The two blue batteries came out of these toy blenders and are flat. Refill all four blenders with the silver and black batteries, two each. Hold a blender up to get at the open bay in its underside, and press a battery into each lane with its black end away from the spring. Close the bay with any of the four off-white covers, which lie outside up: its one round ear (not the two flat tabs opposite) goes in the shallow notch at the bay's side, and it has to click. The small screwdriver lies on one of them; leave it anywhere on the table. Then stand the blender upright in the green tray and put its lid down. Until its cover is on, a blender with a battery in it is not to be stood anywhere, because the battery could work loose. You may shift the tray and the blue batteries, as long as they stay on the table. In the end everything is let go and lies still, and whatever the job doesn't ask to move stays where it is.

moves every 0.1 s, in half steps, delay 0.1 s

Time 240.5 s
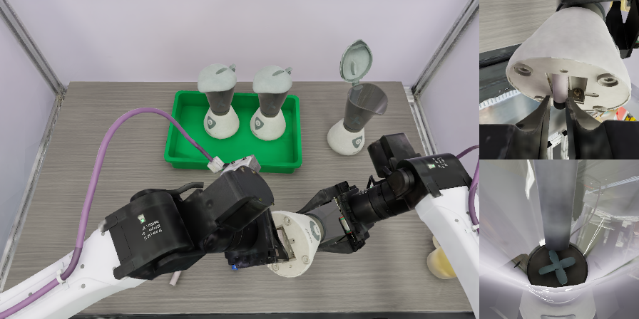C560 R533648301430571492540529413063 L520635288558577528580439502013

R500500494494502500490 L501508576524468502490
R500500494494502498490 L501508576522468504490
R501500492492502497490 L501508576522470504490
R501502492494502498490 L499508572520472503490
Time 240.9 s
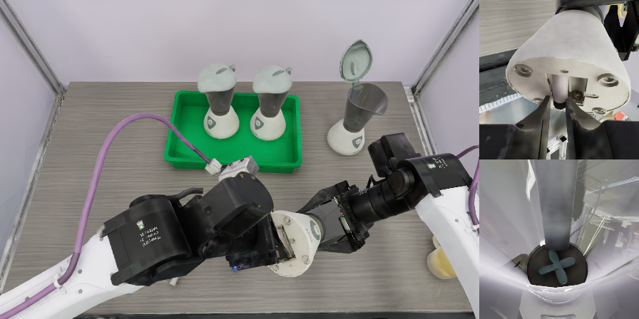C560 R533648302430571492539529413063 L521635289557576531579439503013

R501502492 L499508570520474503490
R501502492 L499508570520474503490
R501502492 L499508570520474503490
R501502492 L503508548512478503490
R501502492 L506508528504482502490
R501502492 L507510515500484502490
R501502492 L508510501498488504490
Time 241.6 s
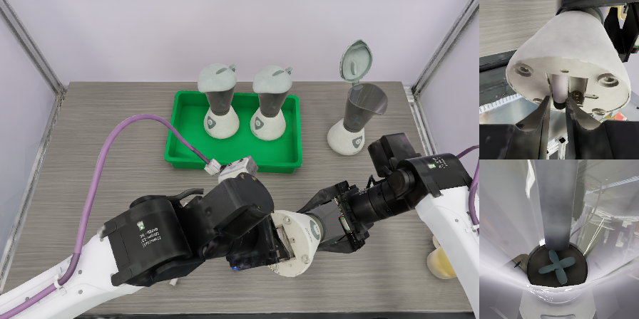C560 R533648301430571492539529413063 L521635289557576531579439504013

R500502494 L508510507500488504514
R500502496 L505510512502488504508
L503510516502490504507
L503510516502490504500
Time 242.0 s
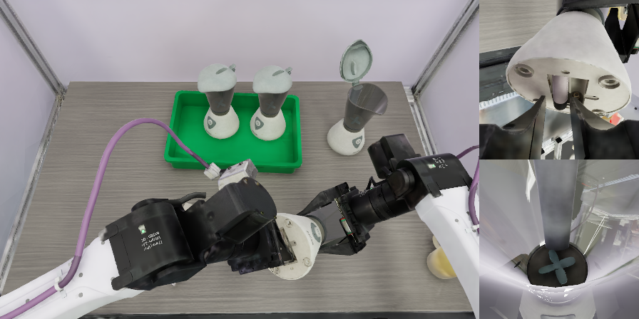C560 R533648300430571490541528413063 L521635288556576531579439507022

L503508516502490504500
L503508518502490502500
L505508516502492502500
L499500508500494504508
